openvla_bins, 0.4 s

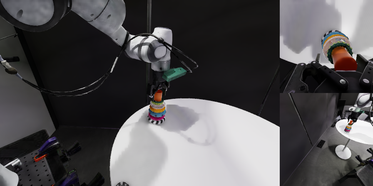R 100 28 746, 1 88 48, -76 32 -57, 88. Camera 528, -1 -88 -48

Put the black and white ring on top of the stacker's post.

127 123 125 128 128 128 255
